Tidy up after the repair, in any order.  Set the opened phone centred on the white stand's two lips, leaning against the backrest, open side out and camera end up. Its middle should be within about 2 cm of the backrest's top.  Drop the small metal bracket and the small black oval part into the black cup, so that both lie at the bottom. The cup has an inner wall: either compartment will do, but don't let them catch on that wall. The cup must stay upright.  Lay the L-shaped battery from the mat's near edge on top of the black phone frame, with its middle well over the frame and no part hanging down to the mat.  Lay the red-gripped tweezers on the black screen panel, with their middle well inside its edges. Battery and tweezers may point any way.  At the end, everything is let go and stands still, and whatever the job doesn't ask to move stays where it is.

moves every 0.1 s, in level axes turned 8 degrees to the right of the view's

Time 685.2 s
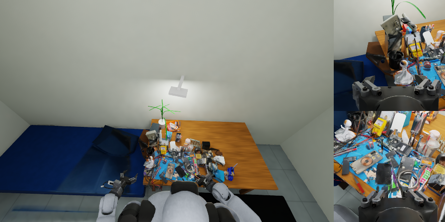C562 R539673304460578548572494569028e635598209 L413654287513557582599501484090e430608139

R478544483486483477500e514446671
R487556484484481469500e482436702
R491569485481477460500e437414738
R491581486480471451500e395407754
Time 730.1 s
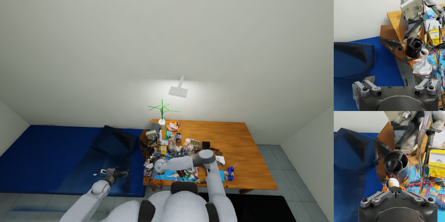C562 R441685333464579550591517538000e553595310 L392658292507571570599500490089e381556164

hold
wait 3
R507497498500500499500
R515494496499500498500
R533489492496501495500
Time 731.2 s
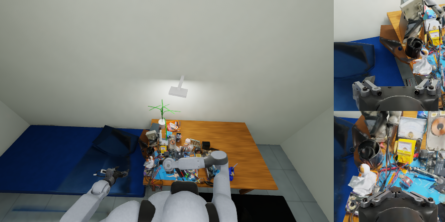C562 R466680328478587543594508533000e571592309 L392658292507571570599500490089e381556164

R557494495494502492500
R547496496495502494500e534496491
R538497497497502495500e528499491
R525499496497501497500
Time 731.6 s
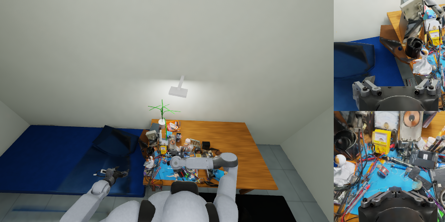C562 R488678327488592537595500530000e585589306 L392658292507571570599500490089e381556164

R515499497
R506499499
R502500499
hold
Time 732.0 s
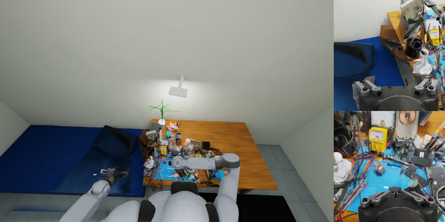C562 R491678327489593536595500530000e588588305 L392658292507571570599500490089e381556164

hold
R495504499498496501533
R489507498497492503533
R481513500494486506523
R474519498491480509506
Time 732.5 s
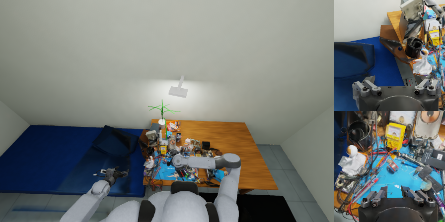C562 R482681325475593526588511547031e589588305 L392658292507571570599500490089e381556164

R478519501492482508500
R481518502493484506500
R479519502493483507500
R478521503493483508500
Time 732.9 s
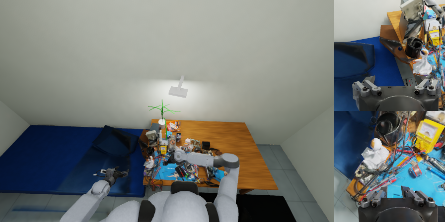C562 R471687324459591506569527567032e586590305 L392658292507571570599500490089e381556164

R484524507494486506500e478494510
R486524510494487505500e472490513
R491528521496488504500
R493534528496490503500
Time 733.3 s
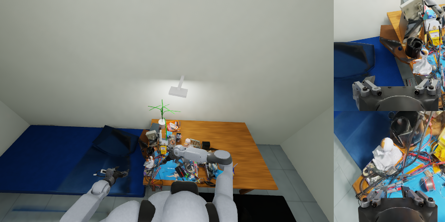C562 R464695326451587490552538576032e577589308 L392658292507571570599500490089e381556164

R495534524497494501500e463504507
R496529521499497500500e465501506
R498521514
R499516510
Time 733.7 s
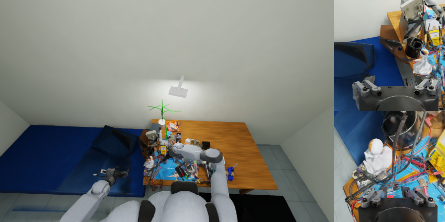C562 R461706334450585484546542579032e564591310 L392658292507571570599500490089e381556164

R499509503
R500504501e495497501
R501502501e497495502
R501501501
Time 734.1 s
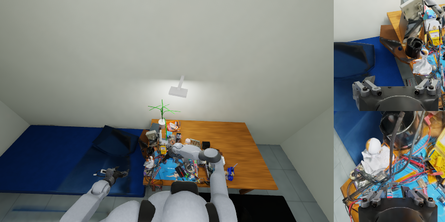C562 R460708334450585484546541579032e561592311 L392658292507571570599500490089e381556164

hold
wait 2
R499503500
R498505499
R498505498
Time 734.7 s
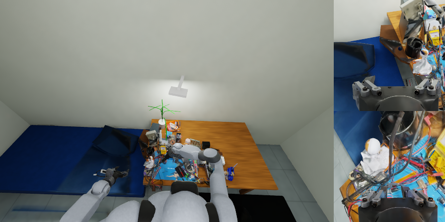C562 R460709334450585484546541579032e560592311 L392658292507571570599500490089e381556164

R498505499
R497506499e490495502
R498505499e490493502
R500505500
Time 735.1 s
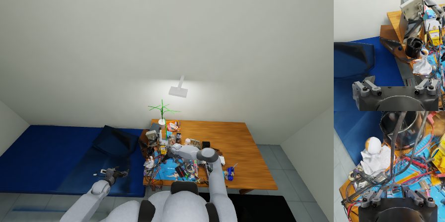C562 R458711333450585484546541579032e557591311 L392658292507571570599500490089e381556164

R499505501
R498504499
R498504499
R499504500
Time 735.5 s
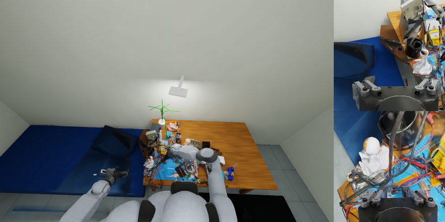C562 R458712334450585484546541579032e556592311 L392658292507571570599500490089e381556164

R499503499e494496501
R500502499e495495501
hold
hold
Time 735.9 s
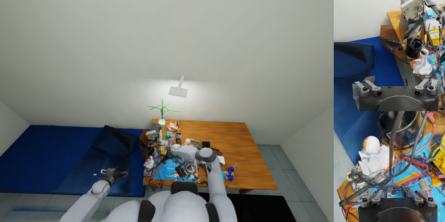C562 R457713333451585484546541579032e555591311 L392658292507571570599500490089e381556164

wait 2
R500500501500500500495
R500500501500500500495
R500500500500500500494
R500500499500500500494
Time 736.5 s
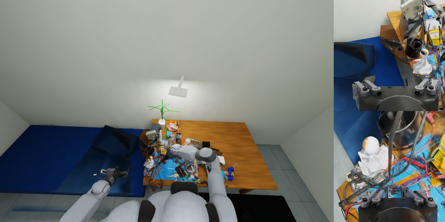C562 R458713333450585484546541579027e555591311 L392658292507571570599500490089e381556164

hold
hold
hold
R500500500500500500507
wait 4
R500497501
R500493502
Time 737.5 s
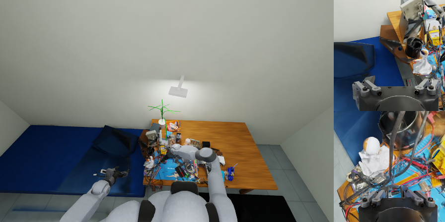C562 R457712333450585484546541579026e555590311 L392658292507571570599500490089e381556164

R502490502
R503488501
R504483498500501500500
R505479494501502501500
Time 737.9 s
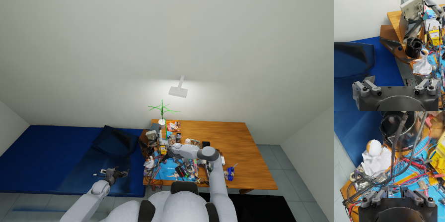C562 R459707334451586486547540578026e559586312 L392658292507571570599500490089e381556164

R504476489503505501500
R503474484504508501500e527479501
R499478482502505501500e518482501
R501487486501502500500
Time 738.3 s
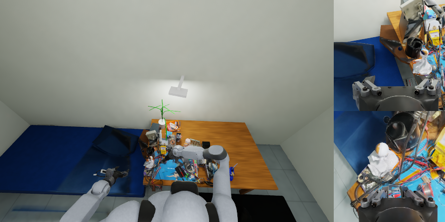C562 R461698330449586494554537576026e568580312 L392658292507571570599500490089e381556164

R500494494
R499496498
R498498500
hold
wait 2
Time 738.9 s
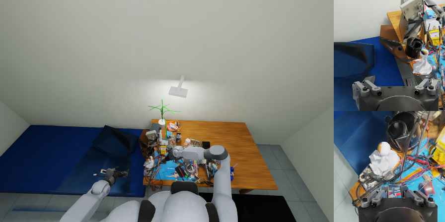C562 R461697329449586495554537575026e569579312 L392658292507571570599500490089e381556164

hold
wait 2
R497495499503503501500
R494491497506506502500
R488481490510510503500
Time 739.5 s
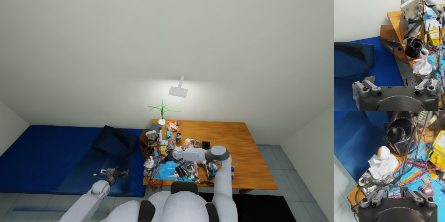C562 R460696329448585502558534574026e571579312 L392658292507571570599500490089e381556164

R483473487514515504500
R478472483514515505500
R478476483513514505500e494521498
R477483491512513504500e486526498
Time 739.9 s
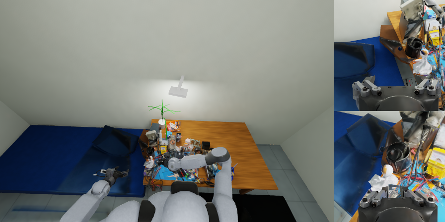C562 R452684328449577538576520562026e570583311 L392658292507571570599500490089e381556164

R474487496510511505500
R469492510512512504500
R466496520514514504500
R467501526512513504500e462541488
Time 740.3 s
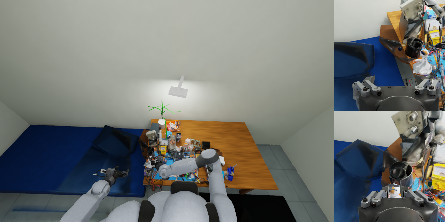C562 R439680334453564560585515550026e556593310 L392658292507571570599500490089e381556164

R474506530510511502500e471543484
R483510533505508501500
R486509534502504501500
R493509536502503500500e494518491
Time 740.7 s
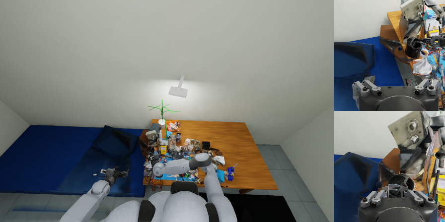C562 R432683345458559569589513544026e548603306 L392658292507571570599500490089e381556164

R494511531502502500500e496522489
R496515520
R498514514
R498515507
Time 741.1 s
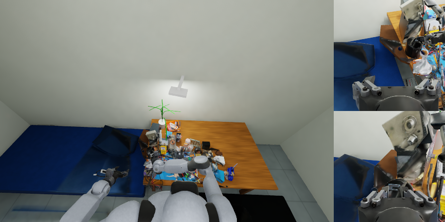C562 R430688354459558570590513542026e547610303 L392658292507571570599500490089e381556164

R499516504e498519489
R499515502e500520488
R500514501
R500506502
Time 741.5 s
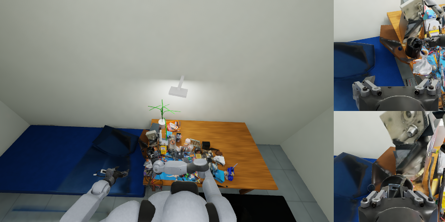C562 R430694355459558570590513542026e546616300 L392658292507571570599500490089e381556164

hold
hold
hold
R499500500501500500514
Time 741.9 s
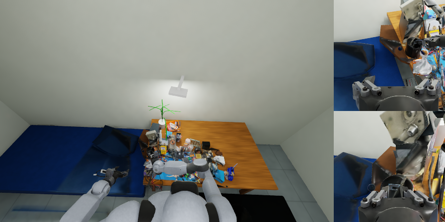C562 R430694355459558570590513542026e546616299 L392658292507571570599500490089e381556164

R499500500501500500509
R500501500500500500505
hold
hold
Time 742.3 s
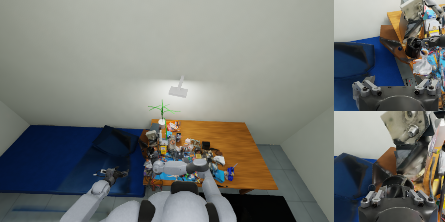C562 R430694355459558571590513542035e546616299 L392658292507571570599500490089e381556164

hold
R500492499
R499482498
R498471495497500499515
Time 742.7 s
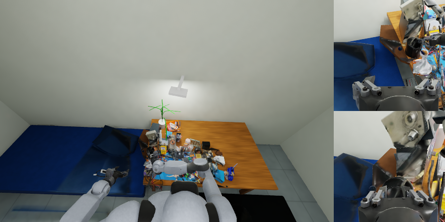C562 R430690354460559570590512542037e546614300 L392658292507571570599500490089e381556164

R497466492495500498515e508496503
R496465489490500497510e505496503
R498471484483501495500
R497475491488500496500
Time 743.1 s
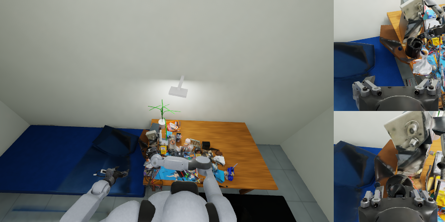C562 R431679349465573559591512539049e547611302 L392658292507571570599500490089e381556164

R495480496493500499500
R499493496496500499500
R498494500
R498498499
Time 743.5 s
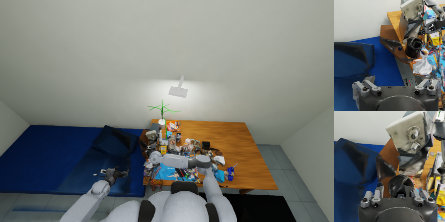C562 R430676349466576556592513538049e547609304 L392658292507571570599500490089e381556164

R498498499
R499498499
hold
hold
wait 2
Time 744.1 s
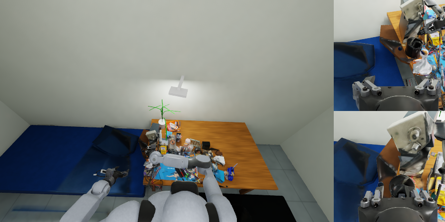C562 R430676348466576556591513538049e546609304 L392658292507571570599500490089e381556164

hold
hold
hold
hold
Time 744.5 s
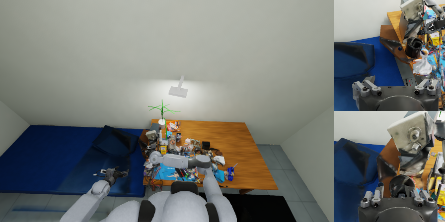C562 R430676348466576556591513538049e546609304 L392658292507571570599500490089e381556164

hold
hold
hold
hold
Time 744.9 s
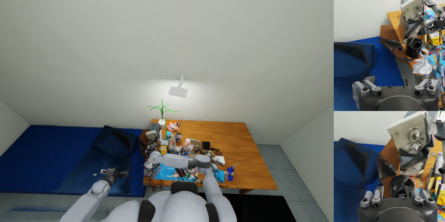C562 R430676348466576556591513538049e546609304 L392658292507571570599500490089e381556164

done
